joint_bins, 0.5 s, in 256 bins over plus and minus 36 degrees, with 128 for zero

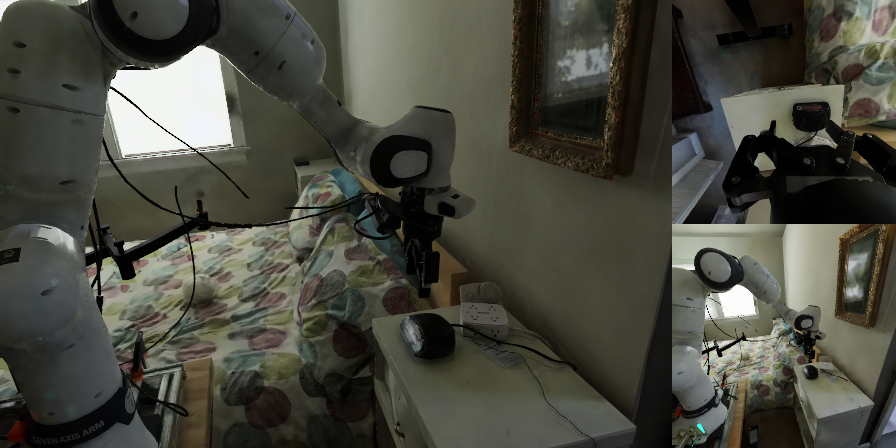R joints 18 20 -4 -115 5 132 20, 574 155 204, -4 5 -100, 14 99 5, 84. Camera 262 -519 602, 21 92 -33, 97 -24 -6

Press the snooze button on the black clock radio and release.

144 159 126 145 128 146 135 255
